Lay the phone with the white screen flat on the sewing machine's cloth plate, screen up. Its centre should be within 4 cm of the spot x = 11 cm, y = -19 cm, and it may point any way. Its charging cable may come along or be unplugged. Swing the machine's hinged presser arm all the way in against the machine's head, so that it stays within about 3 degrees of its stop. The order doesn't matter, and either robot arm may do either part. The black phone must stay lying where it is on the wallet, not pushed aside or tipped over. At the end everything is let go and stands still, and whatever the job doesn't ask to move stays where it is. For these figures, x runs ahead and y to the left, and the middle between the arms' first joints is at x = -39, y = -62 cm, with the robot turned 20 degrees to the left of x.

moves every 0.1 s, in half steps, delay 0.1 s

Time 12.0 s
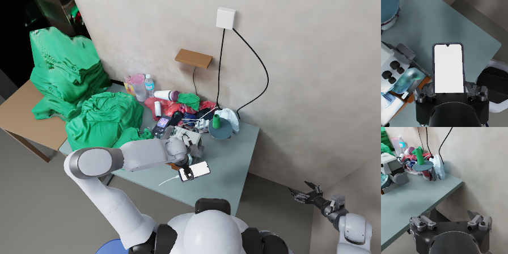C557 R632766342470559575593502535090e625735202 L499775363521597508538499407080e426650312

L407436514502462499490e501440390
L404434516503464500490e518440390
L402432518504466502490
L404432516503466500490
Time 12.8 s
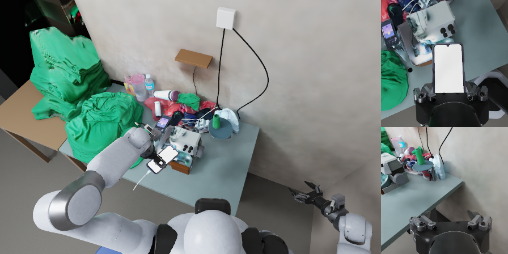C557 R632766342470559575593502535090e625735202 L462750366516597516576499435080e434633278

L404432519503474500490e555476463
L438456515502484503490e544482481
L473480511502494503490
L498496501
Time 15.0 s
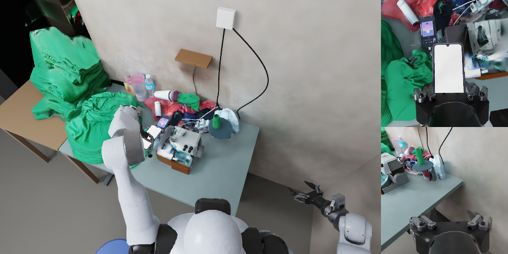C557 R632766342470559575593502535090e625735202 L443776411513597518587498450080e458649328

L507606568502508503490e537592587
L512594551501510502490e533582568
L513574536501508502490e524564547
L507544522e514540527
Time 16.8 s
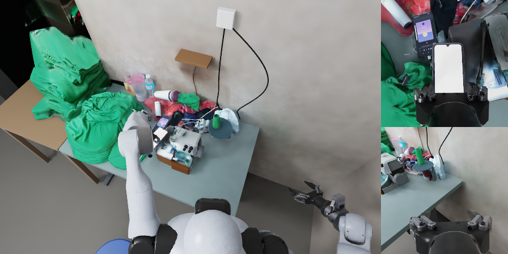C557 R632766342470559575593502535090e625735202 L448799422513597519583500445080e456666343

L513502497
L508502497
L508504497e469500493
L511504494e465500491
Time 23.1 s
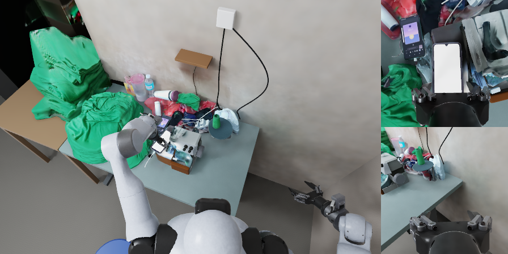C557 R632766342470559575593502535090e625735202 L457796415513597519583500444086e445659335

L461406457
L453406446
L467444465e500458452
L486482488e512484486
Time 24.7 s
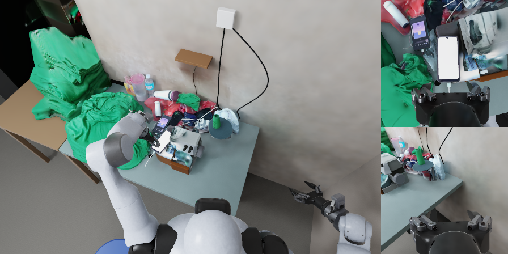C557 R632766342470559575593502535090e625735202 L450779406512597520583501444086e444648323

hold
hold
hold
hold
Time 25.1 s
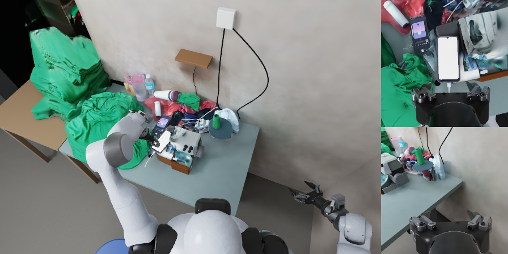C557 R632766342470559575593502535090e625735202 L450779406512597520583501444086e444648323

done
